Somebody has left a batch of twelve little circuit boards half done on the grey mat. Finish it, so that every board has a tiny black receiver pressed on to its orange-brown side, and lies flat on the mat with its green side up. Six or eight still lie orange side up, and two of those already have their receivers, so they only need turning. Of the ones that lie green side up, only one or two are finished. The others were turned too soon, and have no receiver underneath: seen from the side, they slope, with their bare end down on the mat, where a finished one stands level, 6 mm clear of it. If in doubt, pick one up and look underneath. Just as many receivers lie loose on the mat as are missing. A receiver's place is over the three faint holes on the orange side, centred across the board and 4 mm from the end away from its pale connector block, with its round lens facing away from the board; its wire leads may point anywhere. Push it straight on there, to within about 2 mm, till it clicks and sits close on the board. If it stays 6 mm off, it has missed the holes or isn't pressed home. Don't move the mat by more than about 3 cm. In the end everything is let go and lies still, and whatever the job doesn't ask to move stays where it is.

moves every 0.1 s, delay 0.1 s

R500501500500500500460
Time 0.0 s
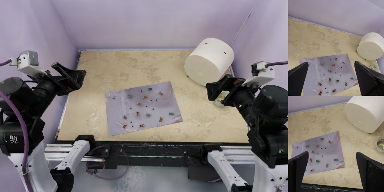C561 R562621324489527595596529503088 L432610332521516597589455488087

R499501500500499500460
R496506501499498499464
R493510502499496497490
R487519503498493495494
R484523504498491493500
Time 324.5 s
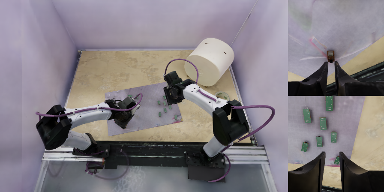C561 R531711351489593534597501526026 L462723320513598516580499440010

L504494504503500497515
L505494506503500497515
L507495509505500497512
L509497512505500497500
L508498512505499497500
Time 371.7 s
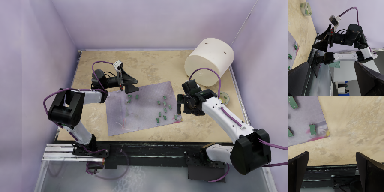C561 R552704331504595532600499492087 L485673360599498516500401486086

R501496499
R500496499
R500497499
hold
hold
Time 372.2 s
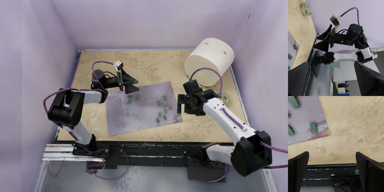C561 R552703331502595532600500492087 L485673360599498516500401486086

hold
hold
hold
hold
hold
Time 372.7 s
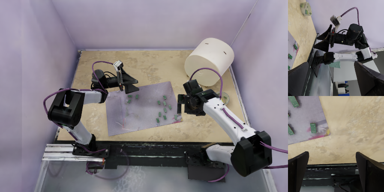C561 R552703331502595532600500492087 L485673360599498516500401486086

hold
hold
hold
hold
hold
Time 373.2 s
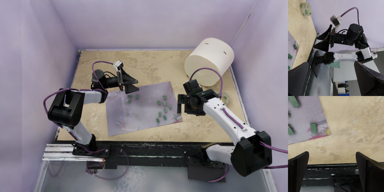C561 R552703331502595532600500492087 L485673360599498516500401486086

hold
hold
hold
hold
hold
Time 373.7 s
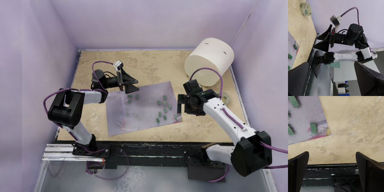C561 R552703331502595532600500492087 L485673360599498516500401486086

done
